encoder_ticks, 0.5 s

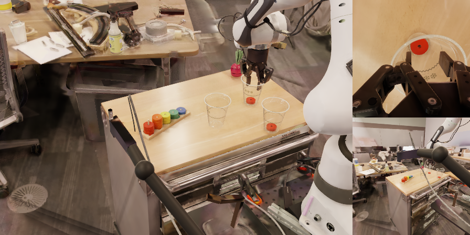R joints -18 34 3 -110 -4 143 -122, 599 -157 79, -1 0 -100, -93 -36 0, 47. Camera -492 669 913, 73 -34 -59, -42 -91 0
1849,2439,2080,802,2005,3677,664,47

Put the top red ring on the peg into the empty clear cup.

1846,2399,2083,783,2010,3634,665,47
